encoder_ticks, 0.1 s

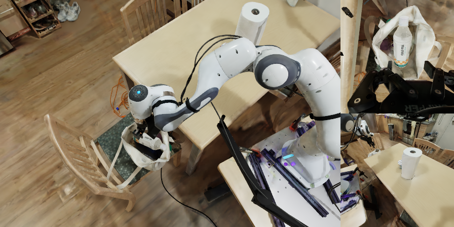R joints 21 58 41 -84 -44 127 46, 435 566 39, 2 1 -100, -49 87 0, 74. Camera -8 666 1075, 40 -21 -89, -47 -88 0
2287,2710,2515,1089,1546,3494,2576,74

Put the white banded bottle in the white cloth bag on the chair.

2284,2701,2519,1086,1559,3473,2557,74
